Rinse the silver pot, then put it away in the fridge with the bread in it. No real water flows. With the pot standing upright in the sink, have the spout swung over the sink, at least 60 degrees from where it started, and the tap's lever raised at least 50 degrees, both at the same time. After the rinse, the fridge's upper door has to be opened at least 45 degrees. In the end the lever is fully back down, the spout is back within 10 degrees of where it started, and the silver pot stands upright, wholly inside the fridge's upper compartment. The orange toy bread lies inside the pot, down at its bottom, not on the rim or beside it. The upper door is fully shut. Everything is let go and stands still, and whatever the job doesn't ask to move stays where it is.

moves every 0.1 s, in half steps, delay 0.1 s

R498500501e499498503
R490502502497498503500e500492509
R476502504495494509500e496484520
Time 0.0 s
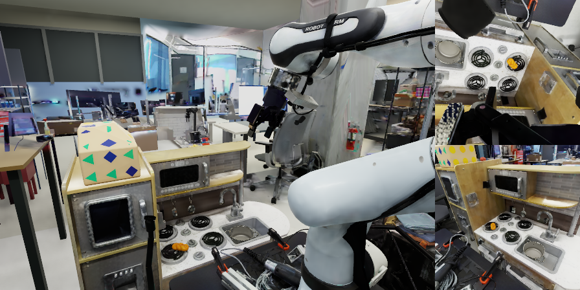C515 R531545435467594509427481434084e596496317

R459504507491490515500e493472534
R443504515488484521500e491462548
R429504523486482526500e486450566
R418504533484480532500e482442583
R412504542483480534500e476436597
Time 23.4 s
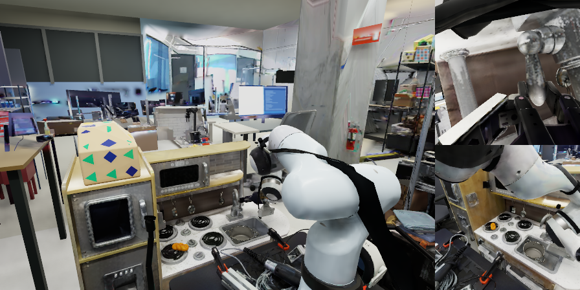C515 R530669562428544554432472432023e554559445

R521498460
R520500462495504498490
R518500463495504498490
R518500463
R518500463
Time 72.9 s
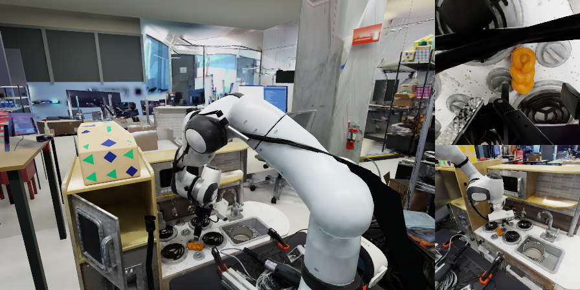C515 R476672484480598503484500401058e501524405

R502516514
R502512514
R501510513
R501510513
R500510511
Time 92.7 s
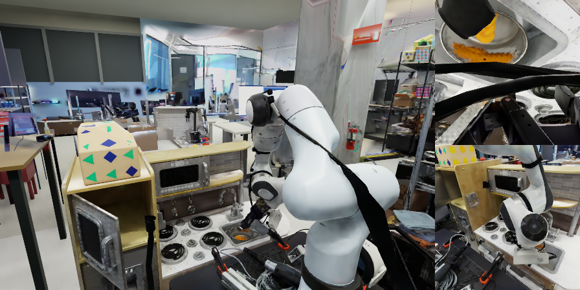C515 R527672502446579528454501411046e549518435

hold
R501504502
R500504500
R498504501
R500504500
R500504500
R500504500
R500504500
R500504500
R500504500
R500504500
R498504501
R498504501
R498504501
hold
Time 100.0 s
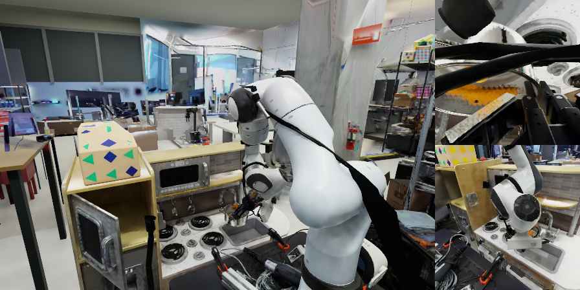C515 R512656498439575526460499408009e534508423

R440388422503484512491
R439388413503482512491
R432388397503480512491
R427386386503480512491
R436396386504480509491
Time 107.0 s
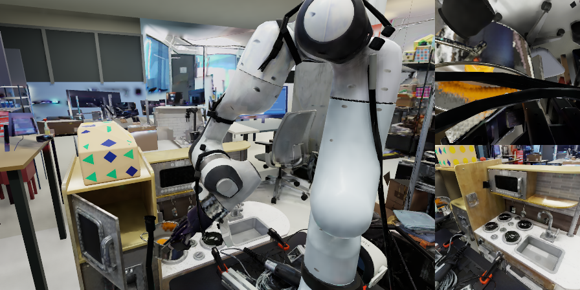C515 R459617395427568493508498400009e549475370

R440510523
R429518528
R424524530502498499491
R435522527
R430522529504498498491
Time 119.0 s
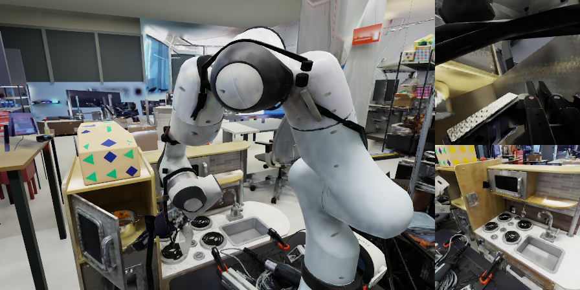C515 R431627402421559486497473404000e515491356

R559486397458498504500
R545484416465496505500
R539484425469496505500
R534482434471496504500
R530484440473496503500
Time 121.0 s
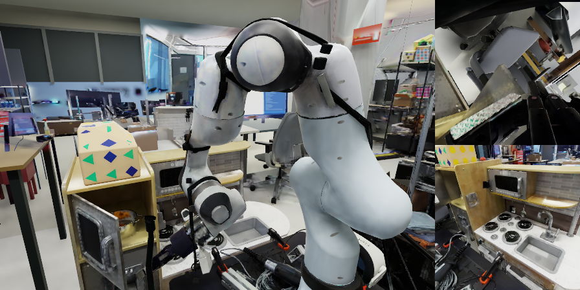C515 R444627380420551469496444417000e522485361

R504492494
R503498497
hold
R500506500
R498506501
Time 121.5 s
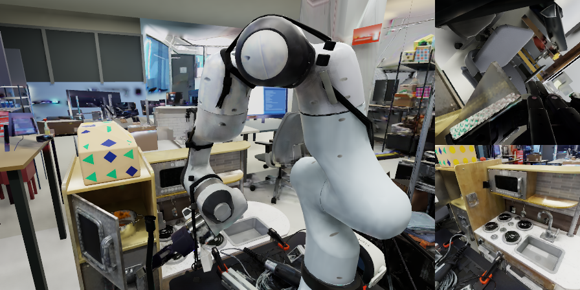C515 R445625379419549468497442418000e524484363

R499506503
R499506503
R499506503
R499506503
R499506503
R499504503
R499504503
R496502502
R496500502
R496500502
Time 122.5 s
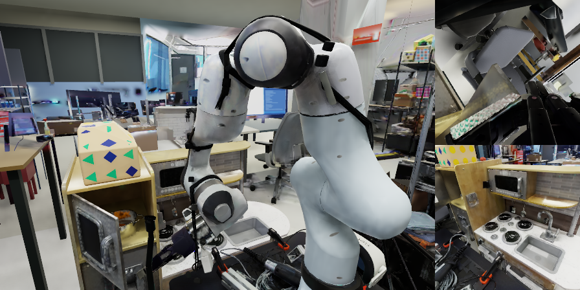C515 R445626379420550468497443418000e524484362

R496498502
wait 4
R477502493
R456504485
R435508479501502497500
R427514474
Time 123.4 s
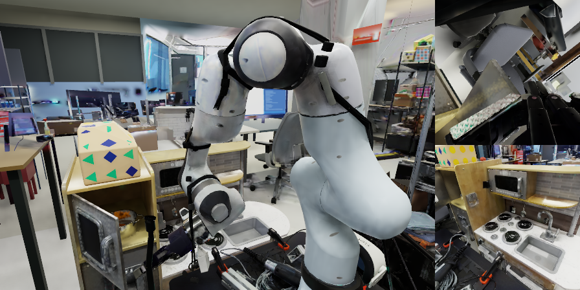C515 R440625378419548467499443418000e522485361

R439518486499506492500
R453520499496510491500
R475518522493514490500
R490516537491518491500
R505514550486524489500
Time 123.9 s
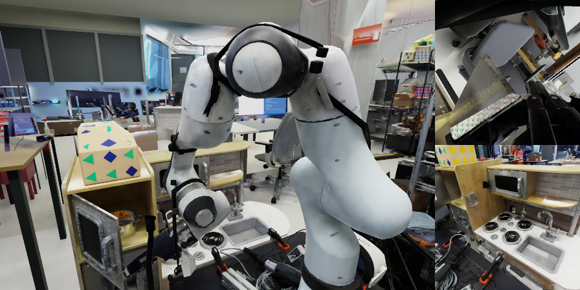C515 R433627377419550468496442418000e519488358

R513512562483530488500
R520510579478538486500
R525508590474546486500
R528508595470550487500
R529510592468552488500
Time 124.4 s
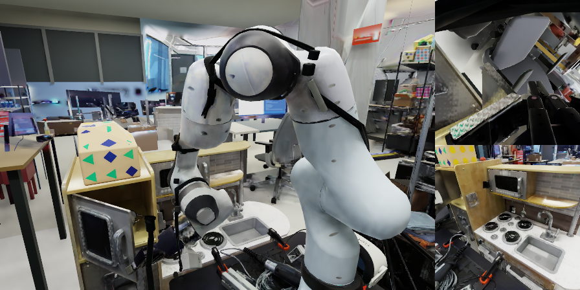C515 R435629389418553478476434429000e517489361

R528512591468552488500
R525512590468552488500
R519514590468550488500e497502528
R513514593471550489500e493506527
R503516599477548488500
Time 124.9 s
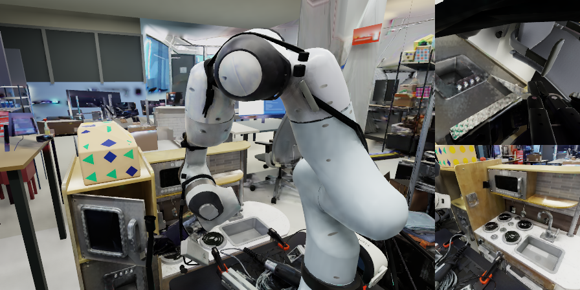C515 R439631404417555492455426450000e516489364

R497518600482546489500
R493516571487534491500
R488520567490532492500
R485522568490534492500
R484522571490534492500
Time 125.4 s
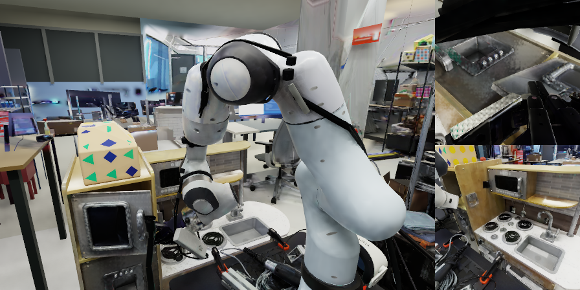C515 R439633421420559507442425469000e513492367

R481522570491532491500
R482520563492528493500
R483518554492526493500
R488514536493520494500
R490512531494518496500
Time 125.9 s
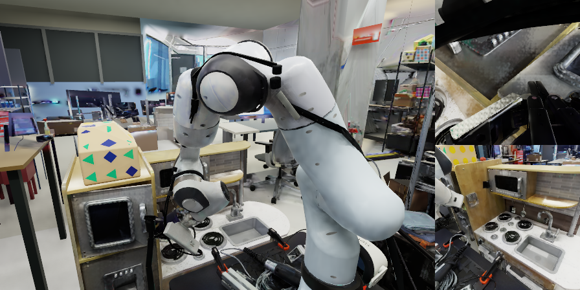C515 R436635431423562516436426479000e509495368

R490510526494516496500
R494510520494514496500
R494508520495514498500
R494508520495512498500
R496506515495512498500
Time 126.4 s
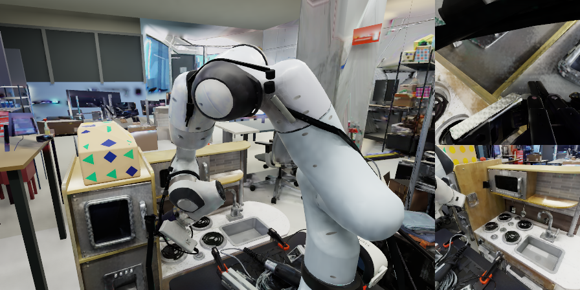C515 R435636435425563519434427483000e507497368

R496506515495510498500
R494506516495510498500
R494506516495510498500
R495506518495510498500
R495506513495510498500
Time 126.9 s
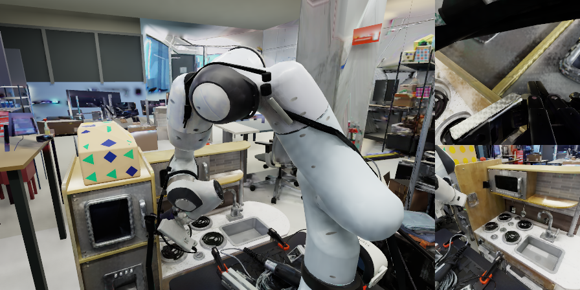C515 R434636437425563520434427485000e506498368

R497504512495510498500
R497502512496508500500
R498500514496508500500
R498500514496508500500
R498500514496508500500
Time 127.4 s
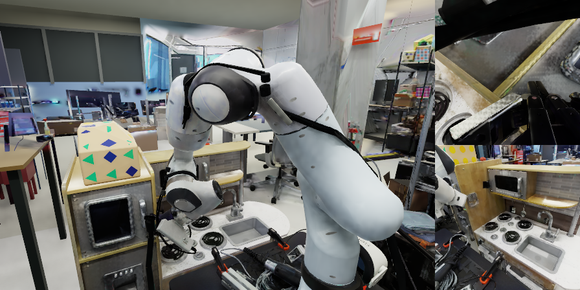C515 R433637437426564520433427486000e506499368

R498500514497506499500
R498498514497506499500
R498498514
R521494497
R543490483
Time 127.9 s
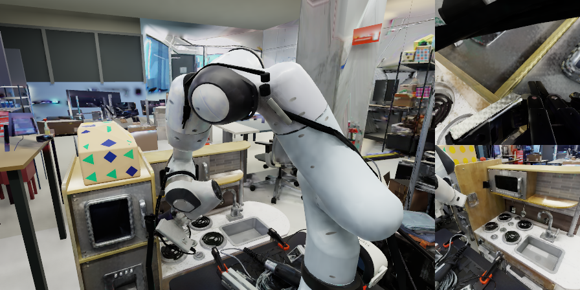C515 R433637437427565521433427488000e506498369

R567482470500504500540
R586472457501502502540
R583462451501500502540
R575454448500498504540
R565452451501498506540
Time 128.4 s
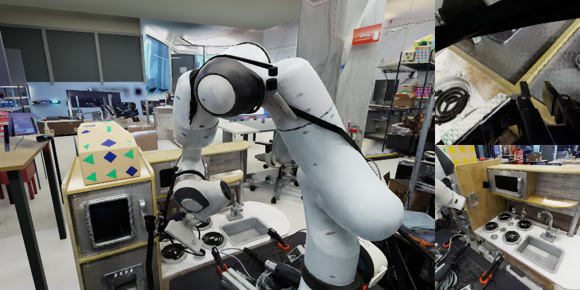C515 R445637435429567523430429490027e510494369

R556456455501496506540
R548462456501496506540
R541466460501496506540
R534472463501496506533
R530474464501496506526
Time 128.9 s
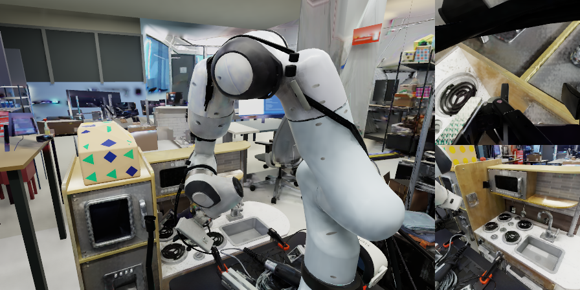C515 R452633433429566523431429490063e518489370

R526476466501496506517
R525476469500496504509
R525478469500496504500
R522480470500496504500
R517482470500496504500
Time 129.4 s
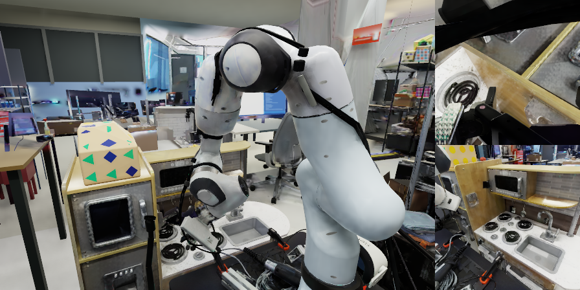C515 R455631431428566523431428490085e521486370

R512484473500496504500
R510486474500496504500
R508488474
R509488476
R506488480
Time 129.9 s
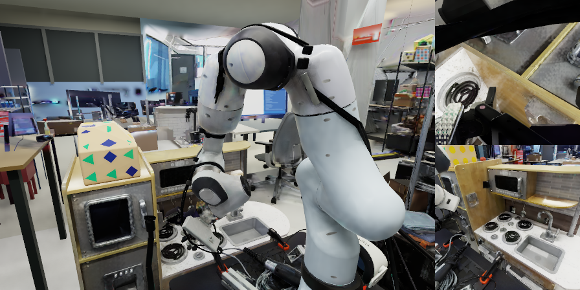C515 R457631430428566523431428490085e523485371

R505490487
R502492495
hold
hold
R499502503
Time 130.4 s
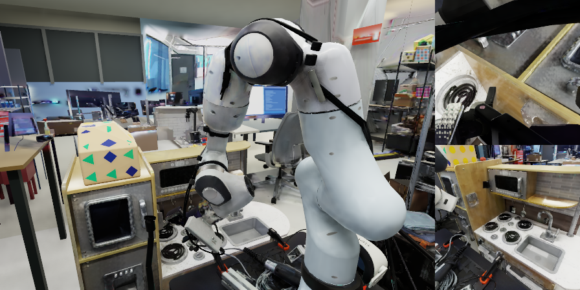C515 R457629427426564522433427489085e526483371

R499504503
R499504503
R499504503
R499504503
R499504503
R499504503
R499504503
R499504503
R499504503
R499504503
R497504503
R496502502
hold
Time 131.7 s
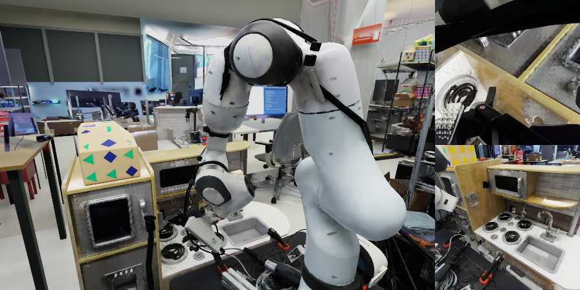C515 R458629428427564522433427489085e526484370

hold
hold
hold
hold
hold
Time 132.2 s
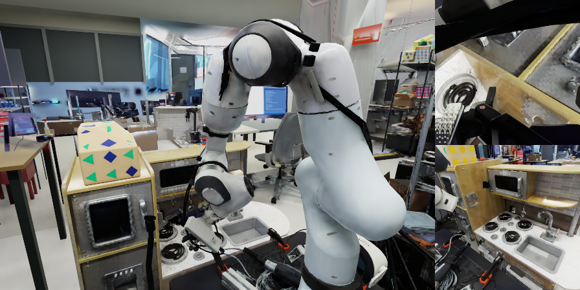C515 R457629428427564522433427489085e525484370

hold
hold
hold
hold
hold
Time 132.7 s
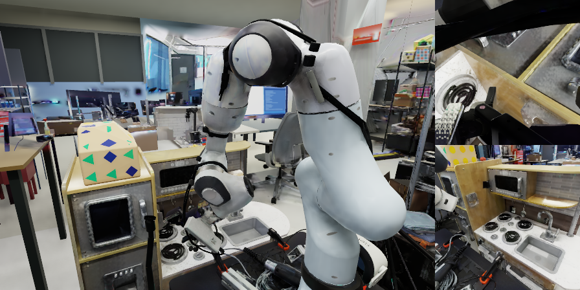C515 R457629428427564522433427489085e525484370

hold
hold
hold
hold
hold
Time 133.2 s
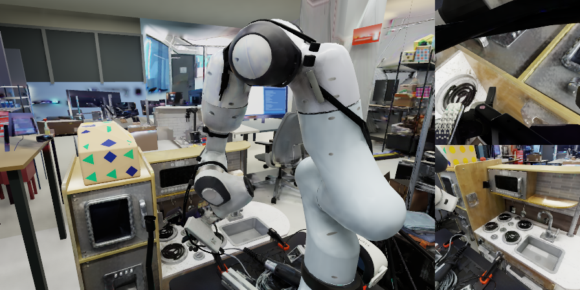C515 R457629428427564522433427489085e525484370

done
